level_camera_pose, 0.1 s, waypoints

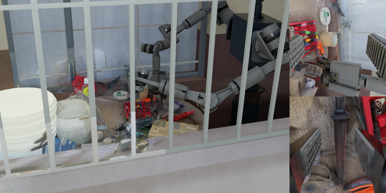R 68 821 1834, 3 99 10, -98 1 21, 40. L -77 645 1660, -16 33 93, -2 -94 33, 70. Camera 871, 0 39 92, 100 0 0
R517705709503599510402501521040 L481661665484533593498406533070

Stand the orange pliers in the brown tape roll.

R517700709503600509402501520064 L481661665484533593498406533071
